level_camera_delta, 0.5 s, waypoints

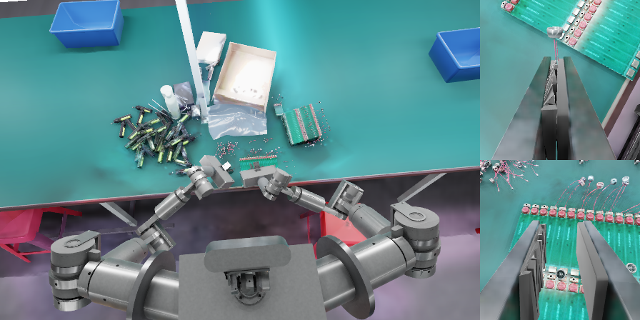R 37 1293 638, -20 62 76, 97 4 23, 17. L -75 1294 604, 45 81 37, 59 4 -81, 0. Camera 1381, -2 89 46, 100 2 0

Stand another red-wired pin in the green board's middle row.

R500500500500500500501 L509490498500494492499
